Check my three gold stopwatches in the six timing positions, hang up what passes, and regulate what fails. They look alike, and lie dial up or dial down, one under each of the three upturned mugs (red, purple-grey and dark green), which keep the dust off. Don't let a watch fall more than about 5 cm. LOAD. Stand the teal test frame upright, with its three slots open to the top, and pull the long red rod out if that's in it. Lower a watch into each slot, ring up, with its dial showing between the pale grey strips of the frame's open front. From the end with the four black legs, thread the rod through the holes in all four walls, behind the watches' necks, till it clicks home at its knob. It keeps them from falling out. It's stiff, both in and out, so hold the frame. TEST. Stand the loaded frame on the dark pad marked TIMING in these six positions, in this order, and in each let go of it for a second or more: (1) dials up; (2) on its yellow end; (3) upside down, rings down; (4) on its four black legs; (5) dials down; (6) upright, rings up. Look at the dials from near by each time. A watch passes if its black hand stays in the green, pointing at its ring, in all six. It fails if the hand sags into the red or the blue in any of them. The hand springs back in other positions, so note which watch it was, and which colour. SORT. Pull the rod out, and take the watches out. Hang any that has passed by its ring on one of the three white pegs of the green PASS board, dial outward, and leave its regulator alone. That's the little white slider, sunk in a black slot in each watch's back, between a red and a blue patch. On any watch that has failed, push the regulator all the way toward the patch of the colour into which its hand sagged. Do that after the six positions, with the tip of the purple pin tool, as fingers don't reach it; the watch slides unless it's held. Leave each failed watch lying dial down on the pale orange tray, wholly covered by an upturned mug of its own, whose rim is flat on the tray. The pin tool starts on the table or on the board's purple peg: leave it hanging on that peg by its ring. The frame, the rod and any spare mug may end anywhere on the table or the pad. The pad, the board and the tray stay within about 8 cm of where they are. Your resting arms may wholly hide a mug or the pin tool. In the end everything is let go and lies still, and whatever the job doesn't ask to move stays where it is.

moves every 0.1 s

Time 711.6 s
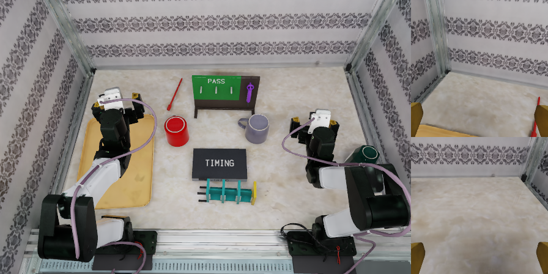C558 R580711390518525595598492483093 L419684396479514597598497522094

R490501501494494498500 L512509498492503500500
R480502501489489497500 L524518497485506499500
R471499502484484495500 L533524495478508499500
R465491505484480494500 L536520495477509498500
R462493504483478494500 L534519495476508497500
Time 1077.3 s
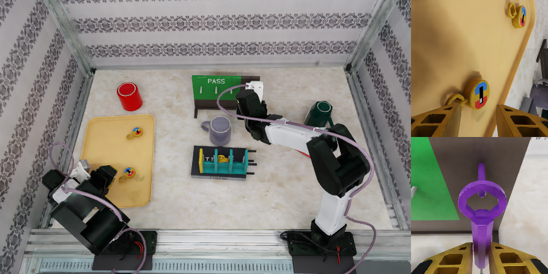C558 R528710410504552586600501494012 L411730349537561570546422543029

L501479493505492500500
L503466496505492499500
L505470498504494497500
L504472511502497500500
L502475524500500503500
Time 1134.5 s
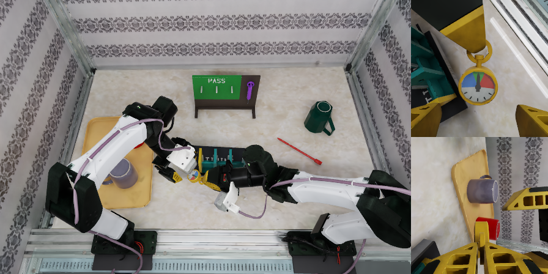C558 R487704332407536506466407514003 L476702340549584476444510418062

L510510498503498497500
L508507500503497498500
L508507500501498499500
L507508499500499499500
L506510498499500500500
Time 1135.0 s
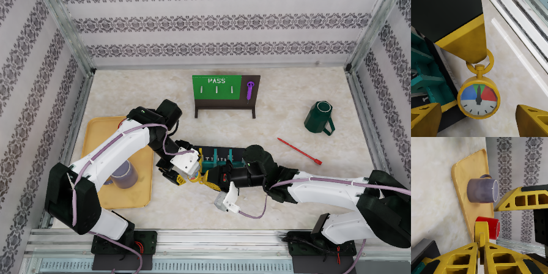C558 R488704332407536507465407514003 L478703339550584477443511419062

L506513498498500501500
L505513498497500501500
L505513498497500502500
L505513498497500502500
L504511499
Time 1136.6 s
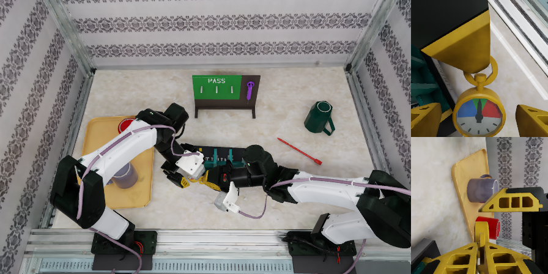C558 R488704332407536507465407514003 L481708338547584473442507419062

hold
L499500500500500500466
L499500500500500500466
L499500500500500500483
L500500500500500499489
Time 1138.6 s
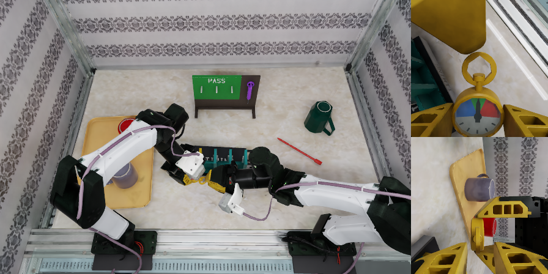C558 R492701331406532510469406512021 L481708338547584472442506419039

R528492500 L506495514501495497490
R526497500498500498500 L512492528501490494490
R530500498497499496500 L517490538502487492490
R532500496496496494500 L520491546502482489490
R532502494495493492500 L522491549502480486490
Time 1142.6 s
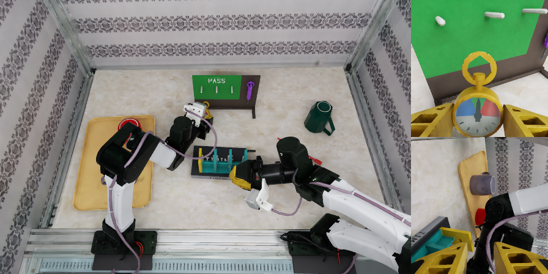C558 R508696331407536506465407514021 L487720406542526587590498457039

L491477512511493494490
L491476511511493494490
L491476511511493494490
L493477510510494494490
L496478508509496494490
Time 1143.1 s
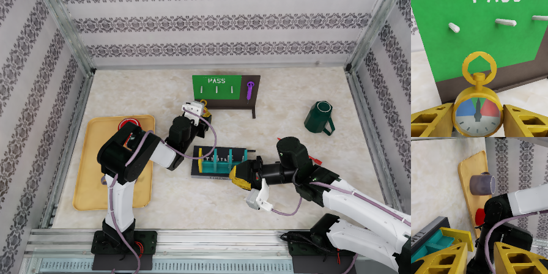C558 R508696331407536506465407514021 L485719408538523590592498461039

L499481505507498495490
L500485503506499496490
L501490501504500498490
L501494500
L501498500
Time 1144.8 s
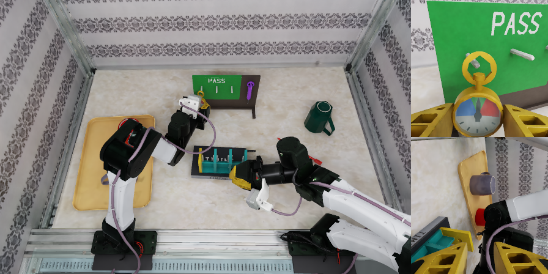C558 R508696331407536506465407514021 L483714414535514593594497465039

L500504502
L502502500
L503502499
L503502499
L503503499
L503502499
L502502499
L502502499
L501502499
L501502499
L501502499
L502502499
L501502499
L501502499
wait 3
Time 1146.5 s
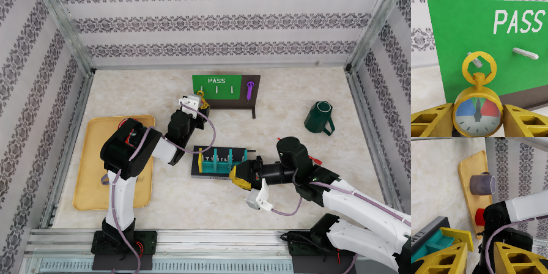C558 R508696331407536506465407514021 L483714414535514593594497465039

hold
L500502501
L501502503
L501502505
L501501506500499500490
L500501506
L499502506
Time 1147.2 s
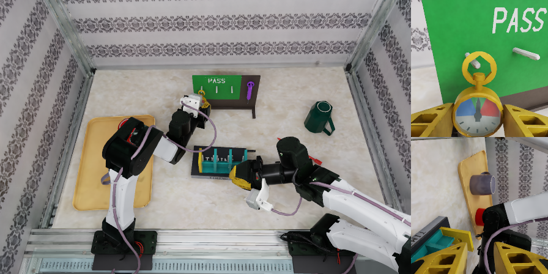C558 R508696331407536506465407514021 L484715416535514592593497465039

L498502506
L498502507
L498502505
L497502504
L496502503
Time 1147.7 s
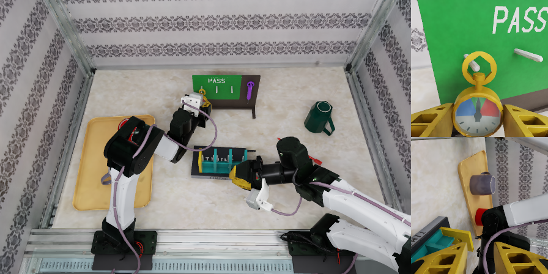C558 R508696331407536506465407514021 L484715417535514593594497465039

L497502503
L497501503
L497501502
L497501502
L498501501
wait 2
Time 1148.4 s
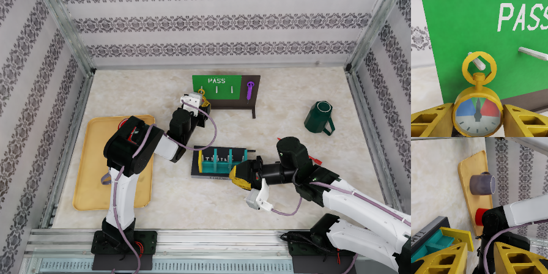C558 R508696331407536506465407514021 L484716417535515593594497465039

hold
L500500503501499499490
L500500506
L500500506
L499499507
L499500508501499500490
L499501507
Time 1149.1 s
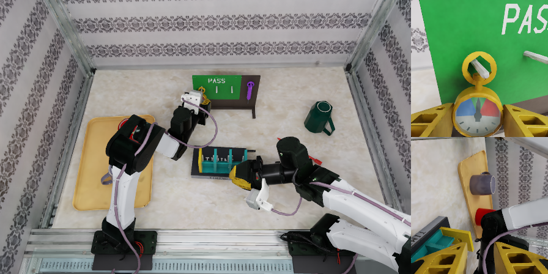C558 R508696331407536506465407514021 L484716420534513593594497466039

L499501504
hold
hold
hold
L500500500501499500523
L500500500501499500523
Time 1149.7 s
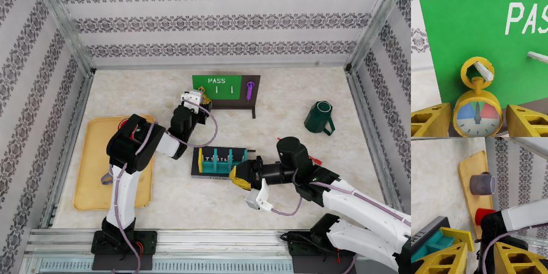C558 R508696331407536506465407514021 L484716421534513593594498466053

L500500500501499500515
hold
hold
hold
L498497491500500499500
L495496483499501500500
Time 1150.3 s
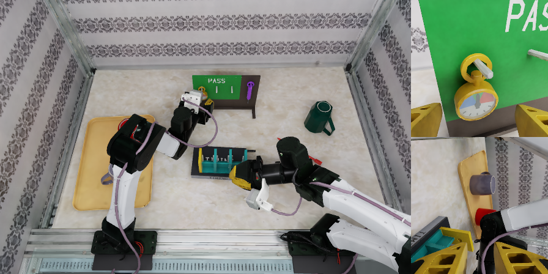C558 R508696331407536506465407514021 L484717421534514593594498466061

L491491474
L488483468
L489465467504501497500
L490457467506502496500
L491459466506502496500
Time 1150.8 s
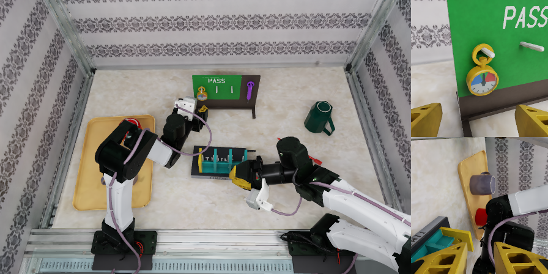C558 R508696331407536506465407514021 L479714412534516593594498466061

L491462465505502497500
L495471474504502497500
L498481483503501498500
L499492490
L499497491
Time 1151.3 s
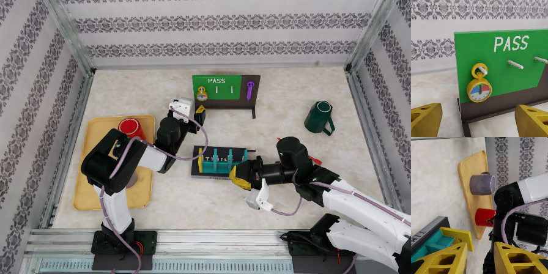C558 R508696331407536506465407514021 L477705405535510593594497465061

L499497491
L499496491
L499494493
L498492497
L498495499
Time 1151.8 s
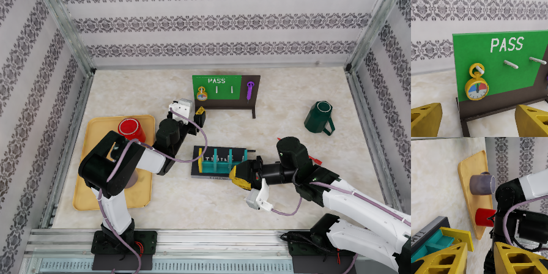C558 R508696331407536506465407514021 L477704403536510593593497464061

hold
L498502500
hold
hold
hold
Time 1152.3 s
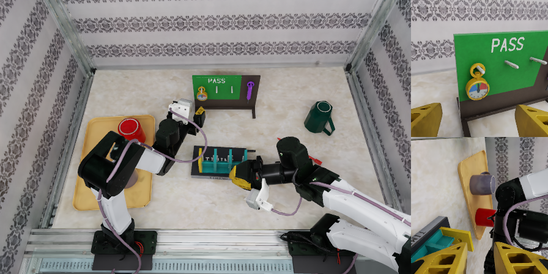C558 R508696331407536506465407514021 L477704403536510593593497464061

hold
hold
hold
hold
hold
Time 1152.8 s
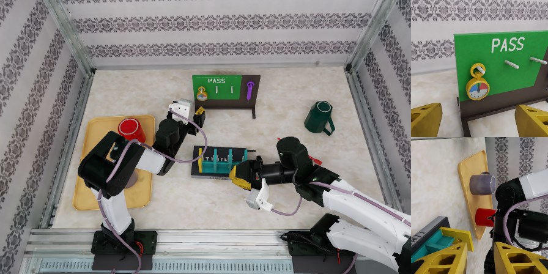C558 R508696331407536506465407514021 L477704403536510593593497464061

hold
hold
hold
hold
hold
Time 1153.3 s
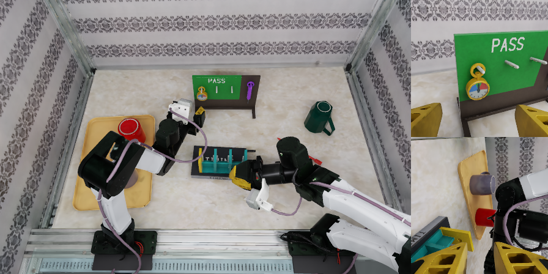C558 R508696331407536506465407514021 L477704403536510593593497464061

done
